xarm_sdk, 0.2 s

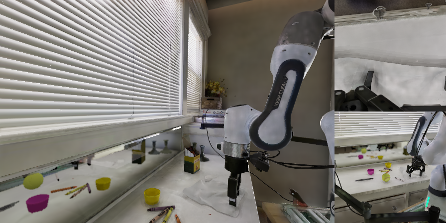R 294 -100 1, 1 0 -100, 32 95 0, 88. Camera 425 517 330, 19 -98 -2, -98 -19 1
arm.set_servo_cartesian([294.2, -99.9, 0.9, -180.0, 0.7, 161.2])
arm.set_gripper_position(847)

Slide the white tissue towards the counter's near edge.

arm.set_servo_cartesian([287.7, -99.1, 1.2, -179.9, -0.1, 161.1])
arm.set_gripper_position(844)
